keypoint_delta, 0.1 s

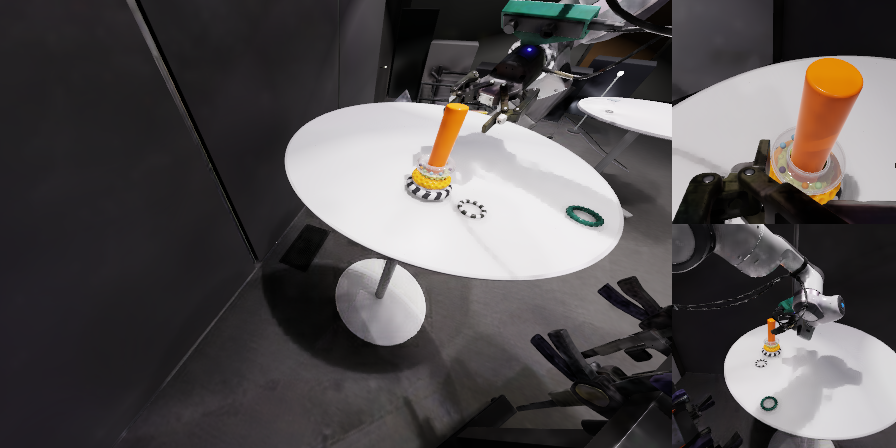R 266 173 461, -73 52 -44, -53 -2 85, 88. Camera 329, 1 73 69, 100 -1 0

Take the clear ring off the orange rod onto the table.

R509510505509498495503502492
